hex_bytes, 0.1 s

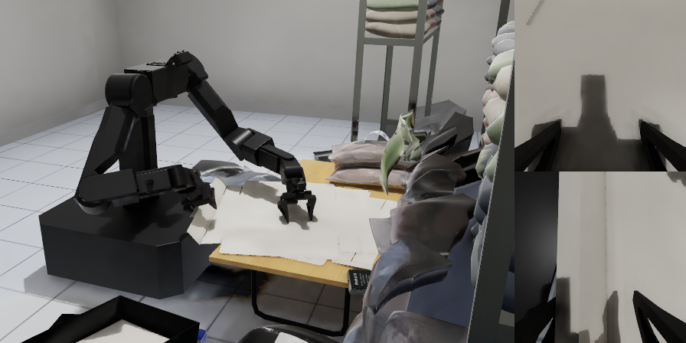R -180 755 1690, 34 82 47, 94 -32 -11, 67. L 145 777 1653, 13 78 -61, -98 0 -20, 79. Camera 793, 0 34 94, 100 0 0

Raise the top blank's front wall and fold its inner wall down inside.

80587F7FB7F47F57F289380080080080080080033A
